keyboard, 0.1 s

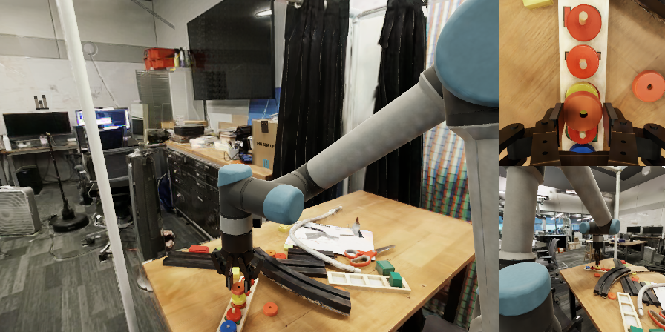R -36 448 555, 0 100 0, 97 0 -25, 33. Camera 524, -1 25 97, 100 2 0

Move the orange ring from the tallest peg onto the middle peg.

> f1 x33
